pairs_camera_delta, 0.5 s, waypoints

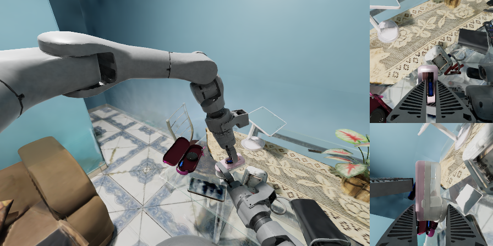R 162 211 648, -23 -29 93, 41 83 37, 74. L 198 146 615, 39 75 53, 21 49 -85, 20. Base. Camera 604, 1 -87 -50

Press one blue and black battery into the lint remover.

R: position x=+0 y=+0 z=+0 rotation rx=+0.0 ry=-0.1 rz=+0.0 grip=-34 | L: position x=-3 y=+2 z=+0 rotation rx=+0.2 ry=+0.3 rz=-0.1 grip=+1 | base forward=+0 left=+0 turn_left=+0.0
